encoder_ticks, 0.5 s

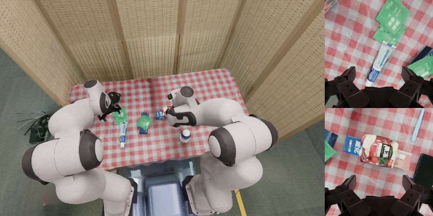R joints -87 6 101 -150 -9 160 -45, 458 -118 150, 17 10 -98, 36 -93 -3, 85. L joints -19 -7 26 -146 -3 135 -64, 422 293 175, -7 -10 -99, 49 -87 6, 85. Camera -96 -2 1202, 49 -3 -87, -4 -100 1
1054,2122,3192,336,1945,3868,1536,85,1836,1967,2347,384,2016,3583,1314,85

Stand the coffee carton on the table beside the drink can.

667,2278,3436,359,1734,3642,1928,85,1892,2004,2437,488,2083,3537,1750,85
